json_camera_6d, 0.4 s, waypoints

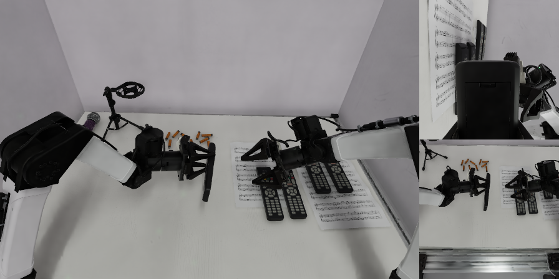R 118 86 736, -91 30 29, -42 -75 -52, 93. L -1 62 773, 96 1 29, 18 -80 -57, 48. Camera 670, 2 -76 -65
{"right": {"position": [0.118, 0.086, 0.736], "rotation": [-0.061, 0.593, -0.803, -0.416, -0.746, -0.519], "gripper": 0.093}, "left": {"position": [-0.001, 0.062, 0.773], "rotation": [-0.225, -0.598, 0.769, 0.178, -0.802, -0.571], "gripper": 0.048}}

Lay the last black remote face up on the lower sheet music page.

{"right": {"position": [0.084, 0.064, 0.719], "rotation": [-0.027, 0.623, -0.782, -0.006, -0.782, -0.623], "gripper": 0.094}, "left": {"position": [0.004, 0.043, 0.771], "rotation": [-0.337, -0.609, 0.718, 0.031, -0.769, -0.638], "gripper": 0.036}}
